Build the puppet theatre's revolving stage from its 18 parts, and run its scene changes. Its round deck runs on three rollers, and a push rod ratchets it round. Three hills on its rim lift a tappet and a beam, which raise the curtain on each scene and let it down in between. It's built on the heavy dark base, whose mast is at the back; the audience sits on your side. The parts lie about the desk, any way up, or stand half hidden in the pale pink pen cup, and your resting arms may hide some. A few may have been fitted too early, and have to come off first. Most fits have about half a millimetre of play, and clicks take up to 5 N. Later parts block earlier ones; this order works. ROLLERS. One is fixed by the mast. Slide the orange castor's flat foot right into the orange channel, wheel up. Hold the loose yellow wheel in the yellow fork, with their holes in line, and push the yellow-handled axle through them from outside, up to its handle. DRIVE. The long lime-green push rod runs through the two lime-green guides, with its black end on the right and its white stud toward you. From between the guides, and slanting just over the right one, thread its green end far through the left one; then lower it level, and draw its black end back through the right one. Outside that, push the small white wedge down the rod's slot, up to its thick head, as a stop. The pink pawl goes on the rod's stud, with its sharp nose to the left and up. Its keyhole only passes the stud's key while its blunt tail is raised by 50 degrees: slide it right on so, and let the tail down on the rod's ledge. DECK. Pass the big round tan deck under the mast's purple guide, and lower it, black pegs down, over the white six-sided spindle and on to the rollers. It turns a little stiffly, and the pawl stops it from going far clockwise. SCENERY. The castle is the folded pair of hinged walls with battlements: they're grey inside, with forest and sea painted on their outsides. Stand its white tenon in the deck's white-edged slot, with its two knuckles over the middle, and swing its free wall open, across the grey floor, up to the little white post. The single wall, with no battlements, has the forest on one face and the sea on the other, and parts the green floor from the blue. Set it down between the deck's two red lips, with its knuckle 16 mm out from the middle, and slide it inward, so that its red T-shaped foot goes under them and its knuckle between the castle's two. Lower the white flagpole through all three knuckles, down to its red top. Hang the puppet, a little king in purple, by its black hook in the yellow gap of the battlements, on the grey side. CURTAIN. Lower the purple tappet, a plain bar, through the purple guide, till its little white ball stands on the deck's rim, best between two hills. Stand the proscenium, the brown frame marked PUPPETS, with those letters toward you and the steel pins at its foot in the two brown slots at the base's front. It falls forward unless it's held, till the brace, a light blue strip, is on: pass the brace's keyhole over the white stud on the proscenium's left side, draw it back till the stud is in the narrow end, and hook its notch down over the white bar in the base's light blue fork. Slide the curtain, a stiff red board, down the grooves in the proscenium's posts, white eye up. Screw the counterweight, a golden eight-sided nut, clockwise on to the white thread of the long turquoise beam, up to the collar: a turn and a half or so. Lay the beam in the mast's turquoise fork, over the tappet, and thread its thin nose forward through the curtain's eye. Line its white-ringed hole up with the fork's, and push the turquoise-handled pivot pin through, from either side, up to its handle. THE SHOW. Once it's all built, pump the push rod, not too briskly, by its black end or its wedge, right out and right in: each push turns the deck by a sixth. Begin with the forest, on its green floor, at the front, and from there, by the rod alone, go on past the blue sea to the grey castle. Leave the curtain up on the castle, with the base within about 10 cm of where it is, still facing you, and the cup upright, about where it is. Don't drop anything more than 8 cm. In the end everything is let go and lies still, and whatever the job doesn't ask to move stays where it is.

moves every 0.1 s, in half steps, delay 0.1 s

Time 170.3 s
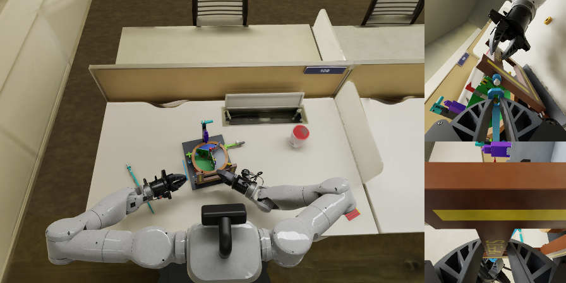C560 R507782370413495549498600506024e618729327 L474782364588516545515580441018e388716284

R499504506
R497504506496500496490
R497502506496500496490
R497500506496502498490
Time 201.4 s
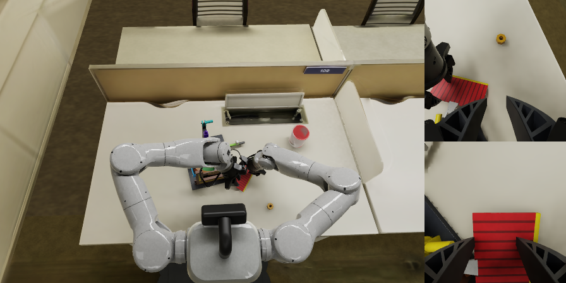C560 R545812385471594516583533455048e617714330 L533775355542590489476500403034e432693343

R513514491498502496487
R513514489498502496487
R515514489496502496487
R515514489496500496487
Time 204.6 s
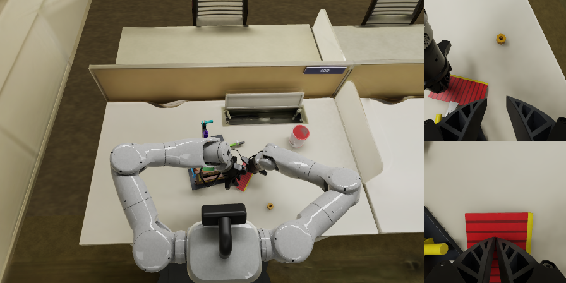C560 R547813384473595515583531454001e617714329 L533775355542590489476500403034e432693343

R500504496500500500504
R500504496
R499504494498500500504
R499504494
R500504496
R505506493498500496490
R511508491495500492500
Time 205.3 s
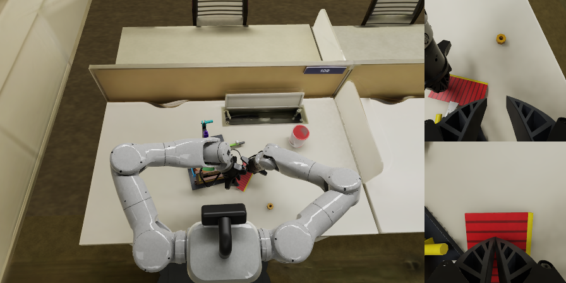C560 R547813384473595515583531454000e617714329 L533775355542590489476500403034e432693343

R517508490495500490500
R521510492495500490500e502514498
R523510492495500490500e502518496
R521510492493500491500
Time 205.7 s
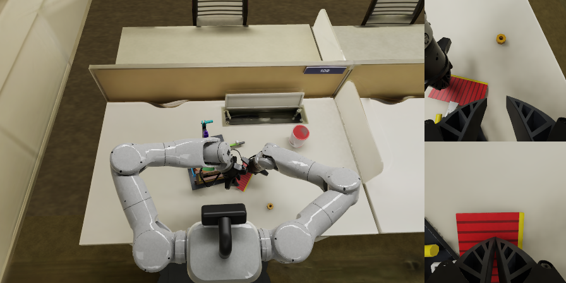C560 R550814383479597512585525454000e617715330 L533775355542590489476500403034e432693343

R519512490493500491500
R517512490495500490500
R521514488495500488500
R525514486493502487500e500520498
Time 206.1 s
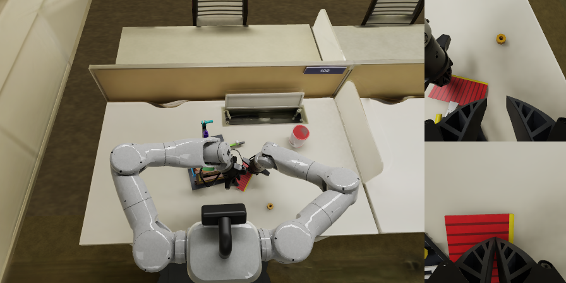C560 R552815382484598509587519454000e617716330 L533775355542590489476500403034e432693343

R529512483492502485500e502522498
R525510484493502487500
R523508486493500489500
R517504488493500491500
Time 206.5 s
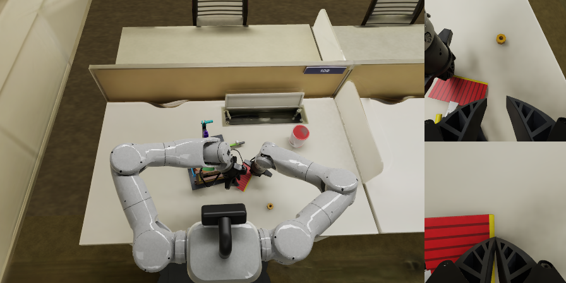C560 R557817379494600504588508453000e616718331 L533775355542590489476500403034e432693343

R508488495495500490540
R502476500495500488540e493508509
R492472503497500494540e496512504
R484476502500500500540
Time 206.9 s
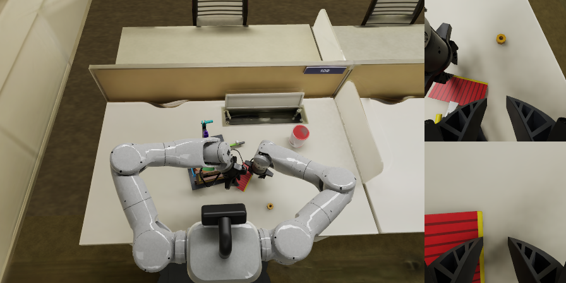C560 R558813378500600500588500453044e615719332 L533775355542590489476500403034e432693343

R490486499500500500540
R496492500502500500527
R498496502502502500511
R500496504
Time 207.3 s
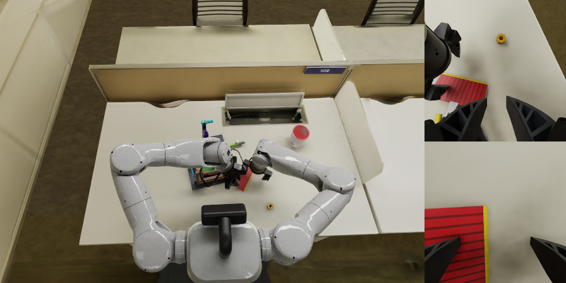C560 R557812377500600500588500453086e615719332 L533775355542590489476500403034e432693343

R500496504
R498496504
R500496502
hold
hold
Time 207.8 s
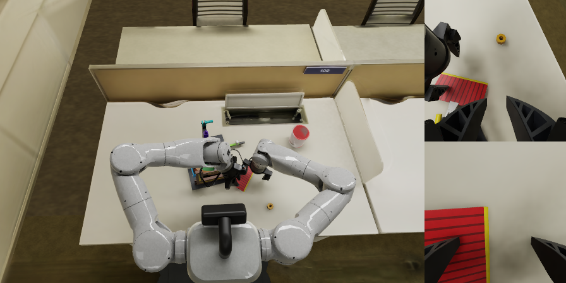C560 R557812377500600500588500452086e615719332 L533775355542590489476500403034e432693343

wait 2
R489494509502498504500
R480488520505498510500
R470488527505500510500
R470494527503500508500
R470502525503500506500e487522511
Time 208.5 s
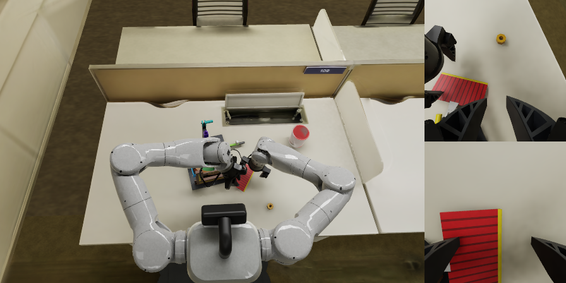C560 R552809382495600503588506453086e614720333 L533775355542590489476500403034e432693343

R474508521502500504500e487528509
R485520510
R496528504
R506526497498500496500
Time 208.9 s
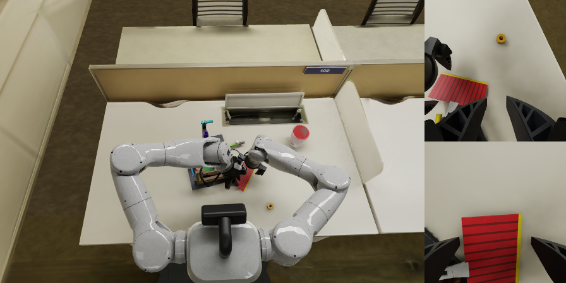C560 R549812385493600505588509452086e612723335 L533775355542590489476500403034e432693343

R509522491495500492500
R513516491495500490494e492520503
R515514490495500490494e492522503
R513510491495500494495
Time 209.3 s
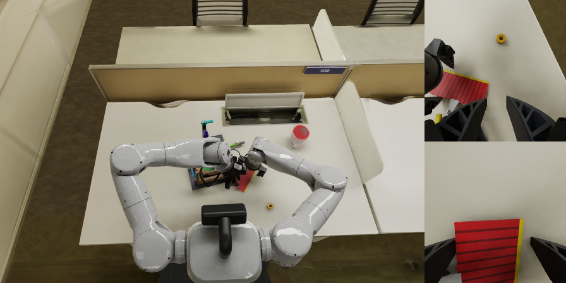C560 R552815383499600501588502452081e611725335 L533775355542590489476500403034e432693343

R517506490
R523506490
R525506486
R521506486
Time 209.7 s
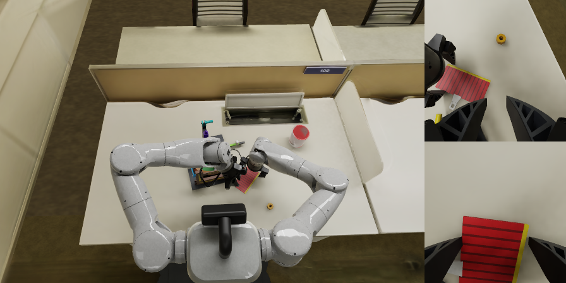C560 R555816381500600501588500452079e612726333 L533775355542590489476500403034e432693343

R519504486
R511504491500498500507
R504504496500498500507
R500504498500498500505
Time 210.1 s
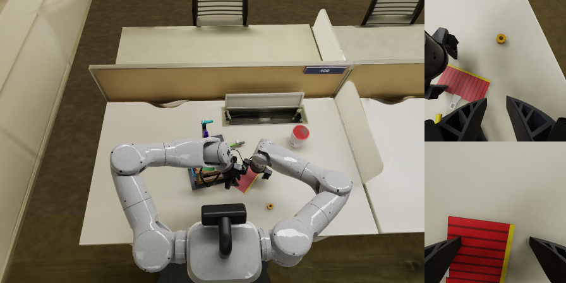C560 R558816380500600501588500452085e614725331 L533775355542590489476500403034e432693343

R500504498
R500504496
R500504496
R500504498
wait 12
R498490498498502500500
R496476498498504500500
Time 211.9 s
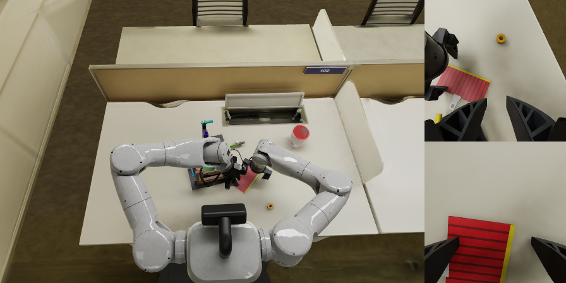C560 R558816379500600500588500452086e614725332 L533775355542590489476500403034e432693343

R480480504500516500500
R463486512504526500500
R469502507502518500500
R482512504500508500500
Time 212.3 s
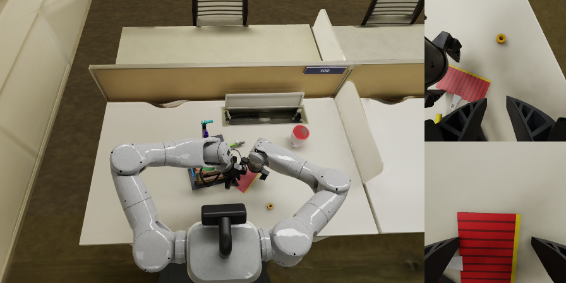C560 R553814380500600500581500442086e612726333 L533775355542590489476500403034e432693343

R494514505
R496514504
R500508504502502500460e500516496
R500504504502500500460e502514496
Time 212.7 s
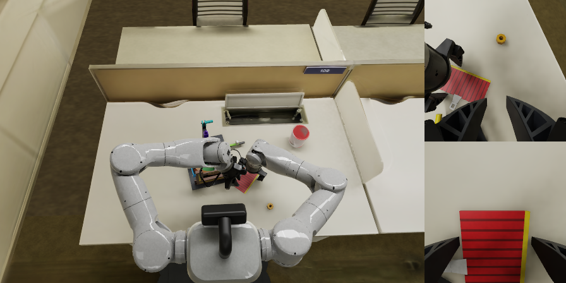C560 R552817380500600501581500441076e611727334 L533775355542590489476500403034e432693343

R502502500500502500460
R502502500500500500460
R502502500500500500460
hold
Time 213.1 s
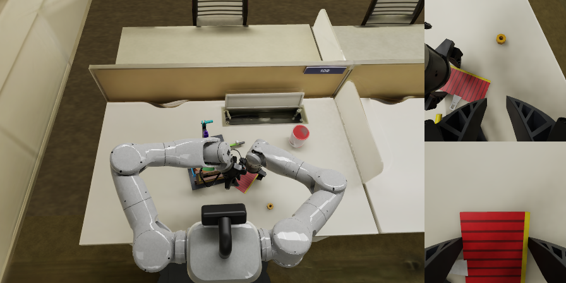C560 R552817380500600501581500441076e613728332 L533775355542590489476500403034e432693343

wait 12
R509490493500502502490
R519476486503500506490
R517470488514498521490
R509470493526498536490
R511474487526496540490
